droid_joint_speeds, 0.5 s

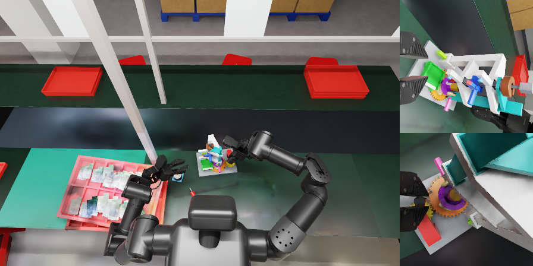R joints -85 -49 88 -106 -64 64 23, 484 -124 120, 13 31 -94, 93 -36 1, 16. L joints 6 32 7 -141 13 61 -46, 422 138 172, 54 -65 -54, -77 -64 0, 28. Camera -89 12 1319, 53 3 -85, 3 -100 -2

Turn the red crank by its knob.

[-0.03, -0.12, 0.05, -0.03, 0.11, -0.08, 0.13, 1.00, 0.00, 0.00, 0.00, 0.00, 0.00, 0.00, 0.00, 0.73]
